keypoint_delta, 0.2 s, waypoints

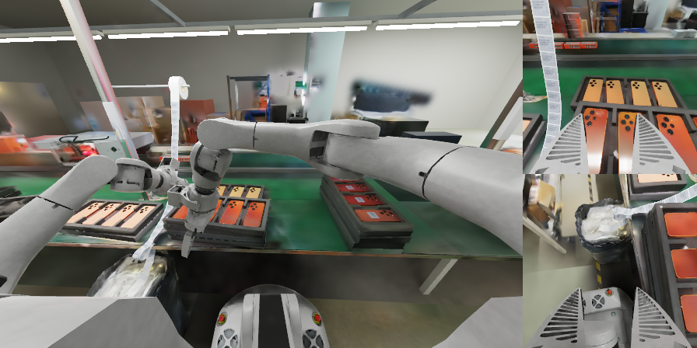R -240 455 385, -34 94 6, 17 0 99, 88. L -337 398 638, 4 62 78, 100 0 -5, 88. Base. Camera 654, -1 46 89, 100 1 0

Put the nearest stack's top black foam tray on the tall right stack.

R499500500501499495503501504 L500500500495499501504499500 B510499500
